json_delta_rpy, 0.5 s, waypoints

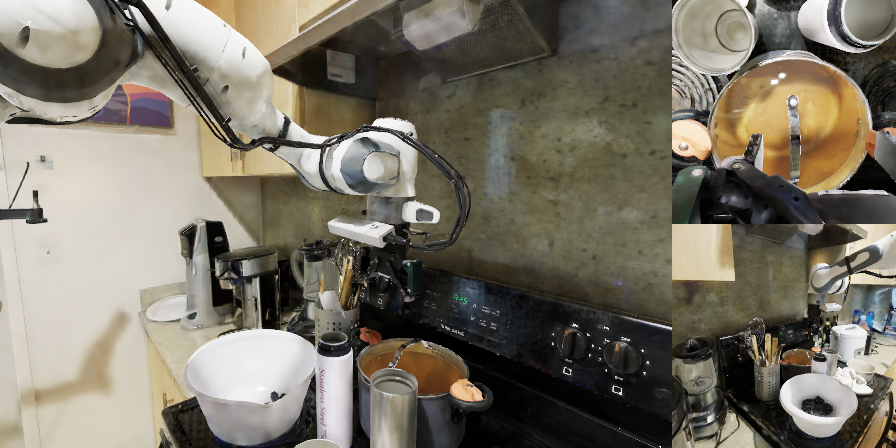R 634 -22 265, 0 2 -100, 6 100 2, 79. Camera 141 -452 509, 64 76 -13, 76 -65 -1

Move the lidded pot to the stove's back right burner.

{"arm": {"position": {"x": 40.6, "y": -13.2, "z": -17.3}, "rotation": {"roll": -0.7, "pitch": -0.4, "yaw": 1.0}}}
